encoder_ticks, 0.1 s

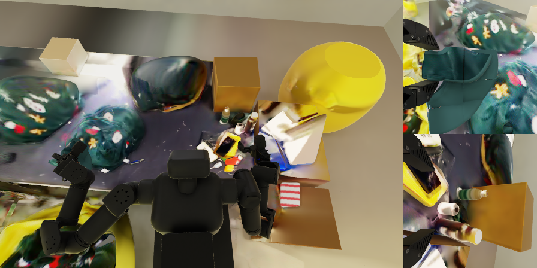R joints 28 -11 -36 -155 -6 67 42, 374 -353 192, 79 19 -59, 25 -97 2, 108. L joints -113 135 -112 -141 -27 70 -55, 231 692 264, 34 66 -67, -32 -59 -74, 61. Camera -160 -32 1308, 46 -3 -89, -3 -100 2
2371,1924,1644,287,1980,2815,2523,108,759,3579,770,442,1739,2848,1418,61

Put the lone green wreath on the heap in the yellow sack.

2371,1924,1644,287,1980,2815,2523,108,752,3623,781,459,1743,2832,1430,21
